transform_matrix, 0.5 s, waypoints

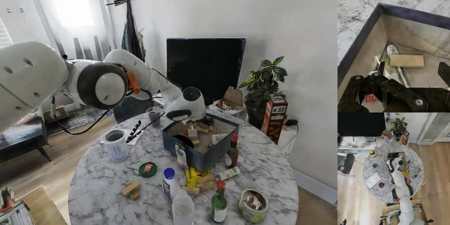R 861 -35 76, 58 18 -80, 19 -98 -8, 88. Camera 158 -406 587, 66 58 -47, 62 -78 -8
matrix: 0.794 0.189 0.578 0.861 0.103 -0.979 0.178 -0.035 0.599 -0.081 -0.797 0.076; gripper: 0.088

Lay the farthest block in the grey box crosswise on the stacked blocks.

matrix: 0.785 0.180 0.593 0.887 0.095 -0.981 0.171 -0.032 0.612 -0.078 -0.787 0.047
